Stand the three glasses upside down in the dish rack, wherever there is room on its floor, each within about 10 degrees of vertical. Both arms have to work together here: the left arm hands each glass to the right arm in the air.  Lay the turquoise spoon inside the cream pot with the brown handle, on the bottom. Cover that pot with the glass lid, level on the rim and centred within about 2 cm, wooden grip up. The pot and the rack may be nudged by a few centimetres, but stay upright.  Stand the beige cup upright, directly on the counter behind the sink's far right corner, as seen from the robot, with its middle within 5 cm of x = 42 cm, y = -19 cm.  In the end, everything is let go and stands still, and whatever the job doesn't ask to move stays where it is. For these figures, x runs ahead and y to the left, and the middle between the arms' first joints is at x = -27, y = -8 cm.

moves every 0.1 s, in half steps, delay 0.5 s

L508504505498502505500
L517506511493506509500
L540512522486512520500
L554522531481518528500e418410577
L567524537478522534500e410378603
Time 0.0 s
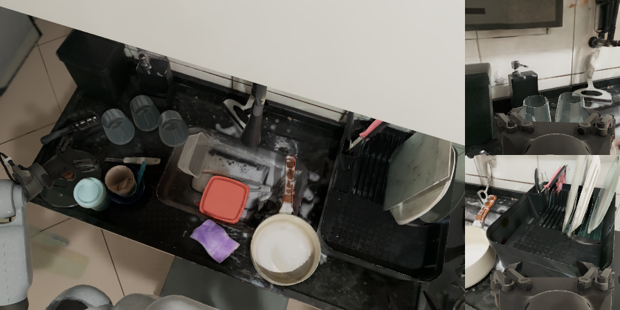C568 R611744260494559580600501506090e560710126 L413742362565527571574501432089e371753228

L565534538473522538500
L568532539473522538500
L564530540475522537500
L559534540474522539500
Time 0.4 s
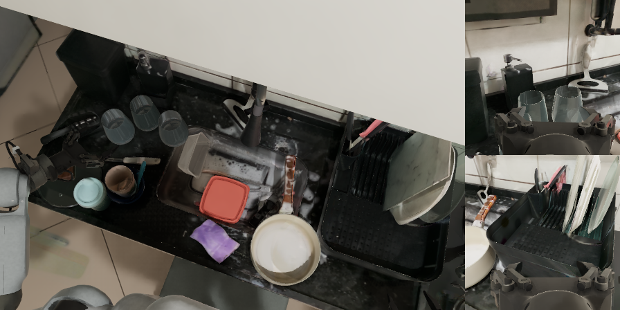C568 R611744260494559580600501506090e560710126 L419744366566538565569504428089e365745236

L548538544475520541500e598150668
L553544546472520546500e657240670
L566544546475522543500e680346658
L546528532484514527500
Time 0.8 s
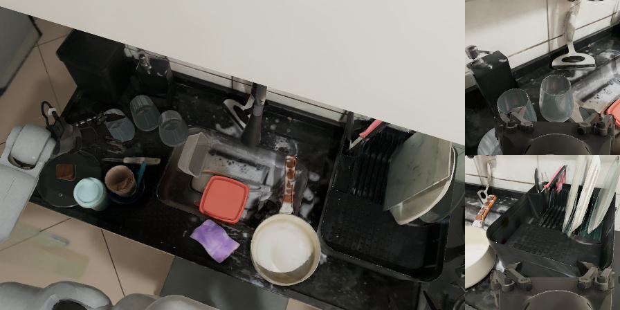C568 R611744260494559580600501506090e560710126 L435749373563564544554505416089e353713262

L517518524490506514500
L505508513496502506500
L501500508e518488508
Le510490503
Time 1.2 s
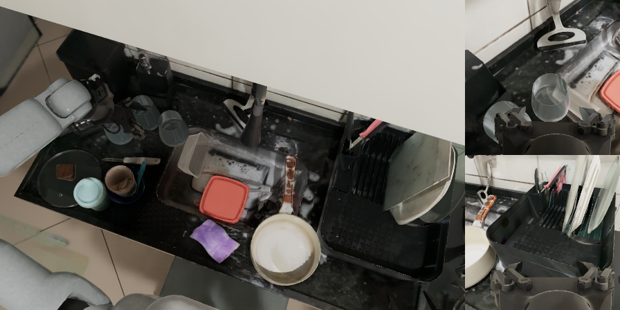C568 R611744260494559580600501506090e560710126 L447754380548585522540502408089e367660291

L497498503
hold
hold
hold
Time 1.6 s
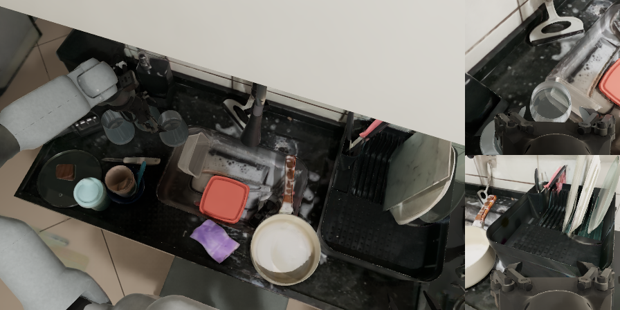C568 R611744260494559580600501506090e560710126 L452757384540590514535500406089e383652304

L503508503
L506516504
L515538505
L521552509e534508530
L517548505e536506527
L508538504
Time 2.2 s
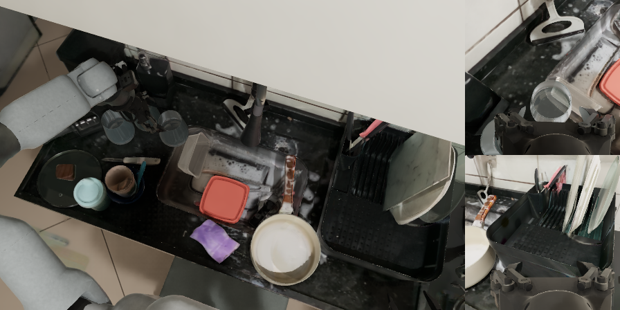C568 R611744260494559580600501506090e560710126 L451757384540590515535500406089e384651304

L505524502
L506516500
L504506500500500500460
L502504499498500501460
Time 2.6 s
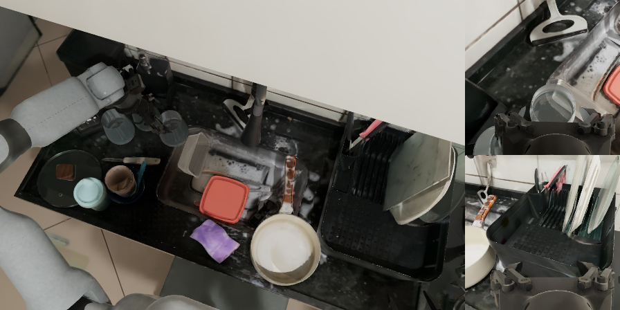C568 R611744260494559580600501506090e560710126 L455764386540590515535500406089e387653307

L502504499498500501471
L499504498500500500471
L499504496500500500471
L500504496e507494502
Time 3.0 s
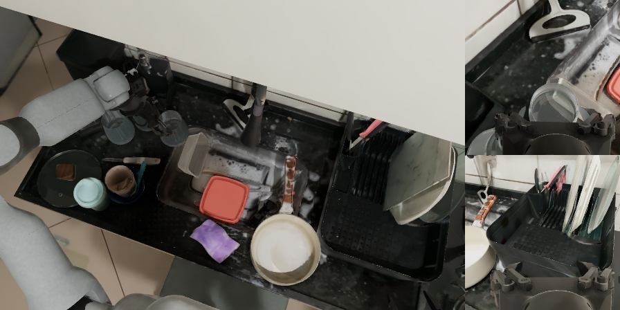C568 R611744260494559580600501506090e560710126 L456768386540590515535500406084e390654310

L500502496e509494501
L499502496
hold
hold
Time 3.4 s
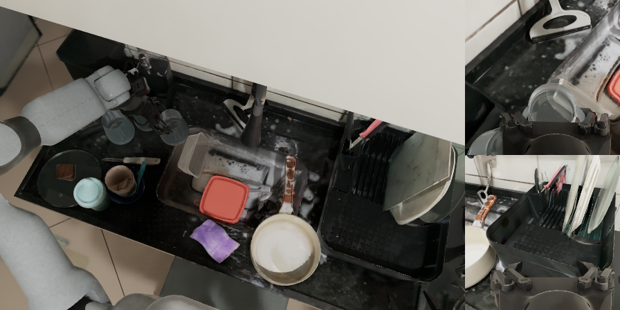C568 R611744260494559580600501506090e560710126 L456768387540590515535500406079e391654310

hold
L499490498
L499476498
Re502456493 L499442498
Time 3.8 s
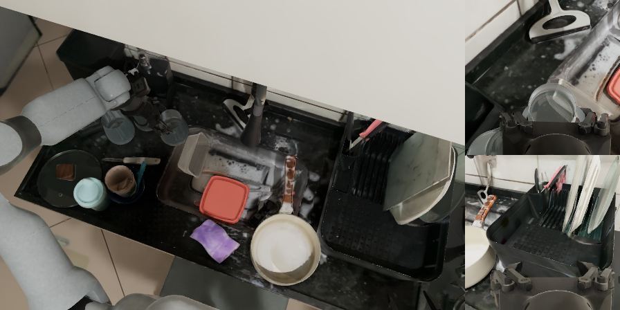C568 R611744260494559580600501506090e560709126 L456768387540590515535500406079e391653310

Re503440490 L503412503
R496506495 L509388497
R492500503503498501500 L511382483
R466492517517488506500e496472495 L517382466509506495490e485438437
R443488525528480511500e496482495 L519390453512508491490e472442425
R420492527530474519500 L517416424523518481490
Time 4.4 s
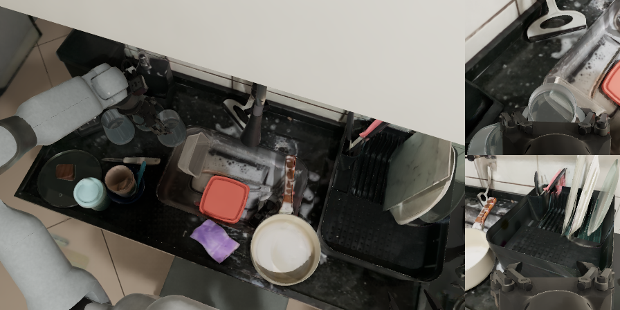C568 R611743260494558581600501506090e560707125 L455762385539591513535499406079e390650307

R408484538539470524500 L518434404532526471490
R408478545531474531500 L519452384534530466490
R412474545520476537500 L526450380538534465490
R415466546505476543500 L532452384540534464490
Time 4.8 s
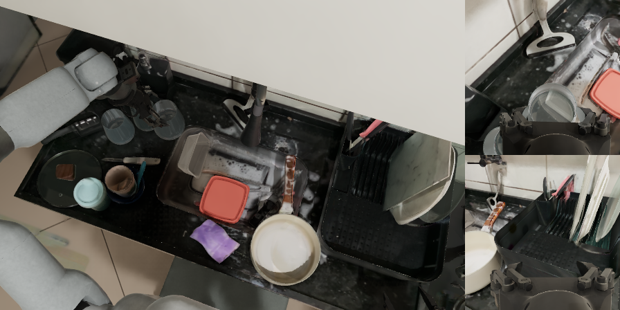C568 R605742262487552584599503514090e560704125 L456741379541590516533501406079e385641296

R422466548493478550500 L538452388540532464490
R424464549487478552500 L546454400540532464490
R427466550483478551500 L551458407539532467490
R427466550481480552500 L563464417537530467490
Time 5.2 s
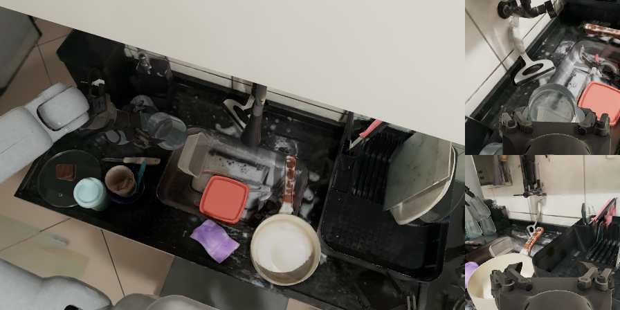C568 R586739269461529588592515536090e564709127 L458729360560575526518519403079e364647274

R425466551479480553500 L575466426538530465490
R425470551479478553500e596448582 L593466434538532465490
R426472553479478553500e598440594 L602468441536532465490
R425482551474478552500 L613466448538532465490
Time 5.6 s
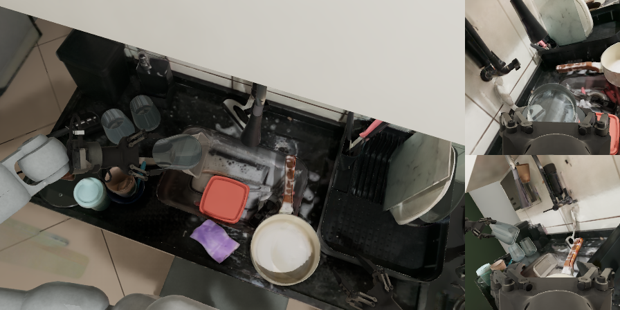C568 R569732278439515578573548548090e579708135 L466720339583549526502544410079e351660254

R422482550473478553500 L619470454538532465490
R427484550474480552500 L617466459536530463490
R429488550476480549500 L609468471534528464490
R446500539481486535500 L577474482525520474490
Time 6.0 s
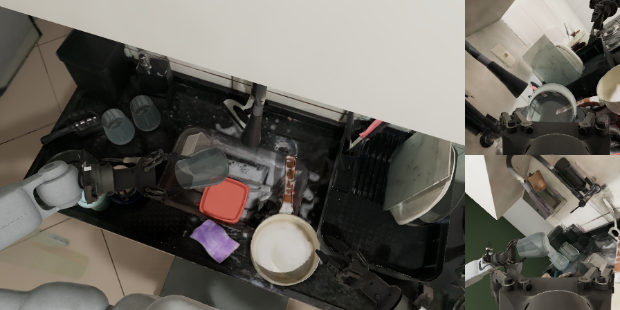C568 R554722287424498565541576550090e596704150 L483714324596521516497569427079e349670256

R462512529484492521500 L547480495515510484490
R486516520489500510500 L520486503508504493490
R499518513492504503500 L506490504
R507518512494506502500 L498492507
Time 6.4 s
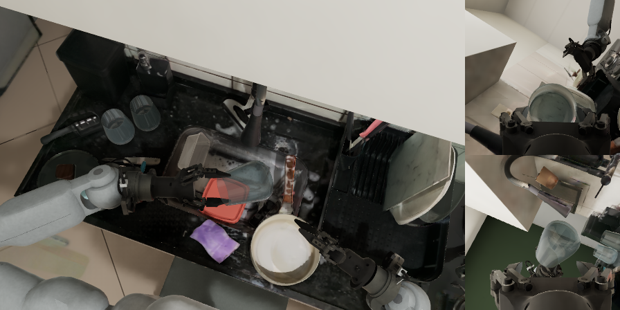C568 R539714296419477553501591541090e611696170 L508710313600496494500586450079e352702276

R509516512494506502500 L498492505
R509516512494506502500 L498492505
R507518512494506502500 L498492505
R505512509496506501500 L500494504
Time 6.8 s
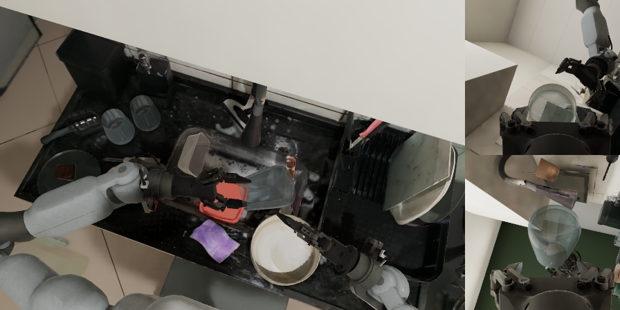C568 R532712299418470548486593535090e617693184 L517708310598488485505591458079e361720285

R502506506 L499496503
hold
hold
hold
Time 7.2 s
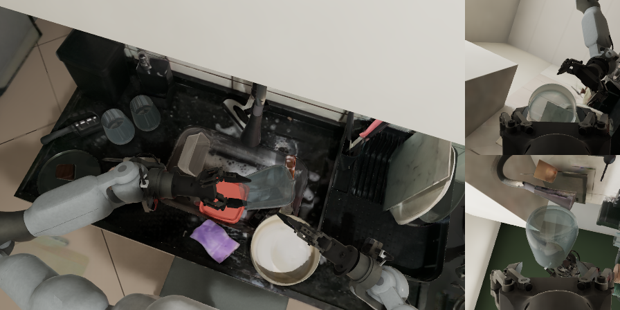C568 R532713300418470549486593534090e617693184 L517707310598488485505591458079e361720285

hold
R493496505
R484494510
R463484522
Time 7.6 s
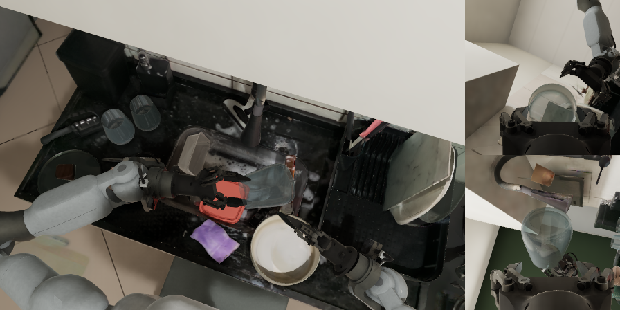C568 R532714301419470551486593533090e617693185 L516707311598487486506591458079e361720285

R446478533
R435472532501496502500
R433472533
R445480524
R457484516
R472490510
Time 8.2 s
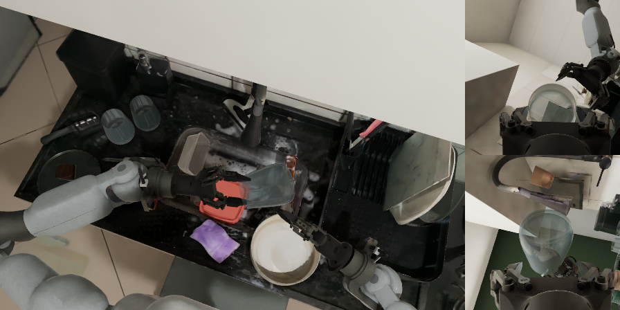C568 R529712305420470553487593533090e618692188 L516707311598487486506591458079e361720285

R481494505
R491498503500498500460
R496498501500498500460
R498500501500500500470
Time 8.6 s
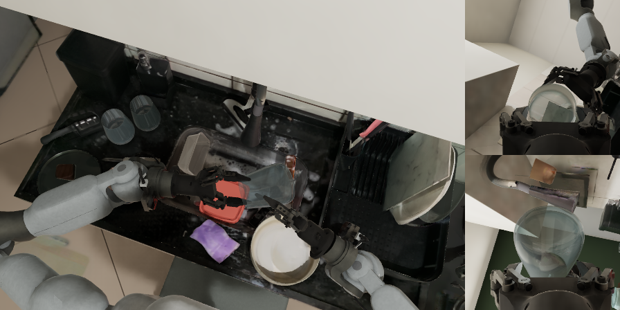C568 R518708311420469552486593533090e619690199 L516707311598487486506591458079e361720285

R498500501500500500470
R500500500500500500470
hold
L499500498500500500514
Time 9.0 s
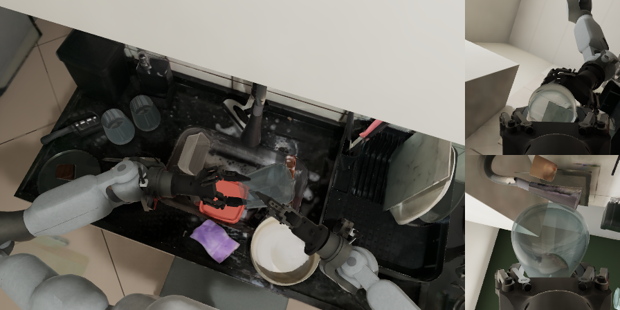C568 R515707312420469551485593533081e619689203 L516707311598487486506591458079e361720285

L499500498500500500511
R500502500 L487502500500500500509
R501500497 L475508503
R519506487 L451512512495496504500
R534512477 L432516519492494507500
R556520484498508490490 L417522530482484520500
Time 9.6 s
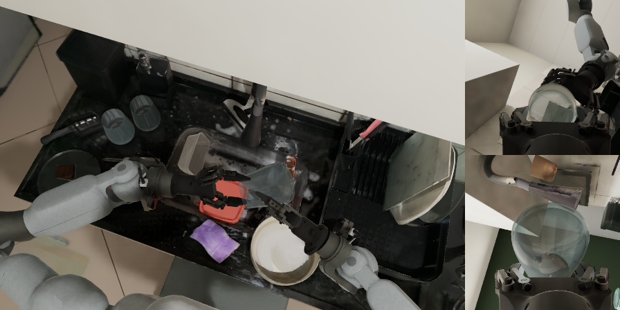C568 R515707312420469551485593533081e619689203 L516706311598487486506591458083e360719284

R568526488496512482490 L410526539470474528500
R579522501495522468490 L406526539465472532500
R581526513492530454490 L404530540462470535500
R584512514495532451490 L403530542463470537500
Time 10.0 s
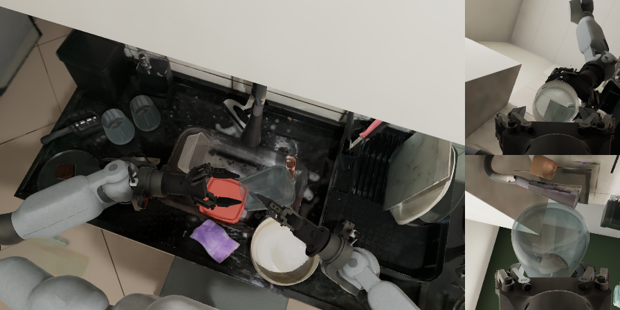C568 R517708310419469550485593533081e619690200 L509707312598487487506590456088e356710279

R582512515495532451490 L401530545462470535500
R583514516494532449490 L405532554464470535500
R580514515492530450490 L405534565464470535500e529438462
R585514516492530450490 L407534572467472531500e519466487
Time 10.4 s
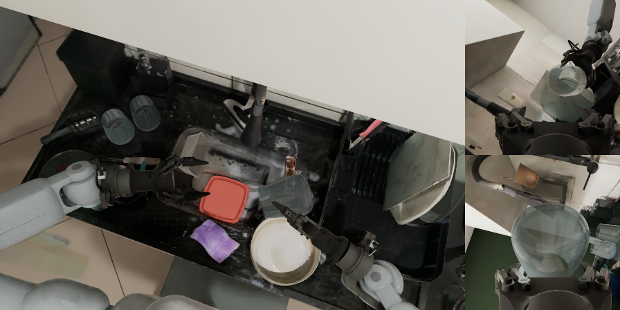C568 R529717309420489559507596526081e616693182 L490711321600505506500578437088e349677265

R587518517490528450490 L411528582470472528500
R593520521488528449490 L414534591470472528500
R598524524488526449490 L418538596470474528500
R599524525486524450490 L424542605472476527500
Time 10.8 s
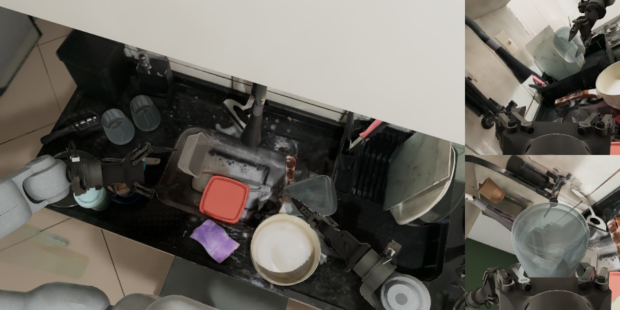C568 R546724312438523575547587512081e609700165 L470717331592533521499556417088e356649251

R608528526483526449490 L426542612473478525500
R611528529483526449490 L430542615474478522500e528510598
R612534531481524449490 L428544618475476524500e539510605
R605534530483522453490 L428544618475476524500
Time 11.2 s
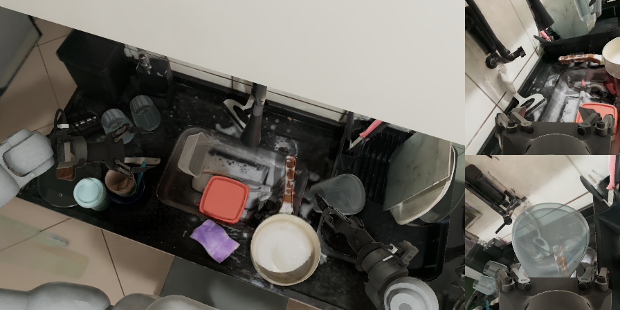C568 R566731316468549581576564491081e608701165 L453724347577557527507535407088e360643255

R595534527483520455490 L428544618475476524500
R560524518487514471490 L433550612476478522500
R528516513492506484490 L439554606476480522500
R514504508497502492490 L471566577485486516500
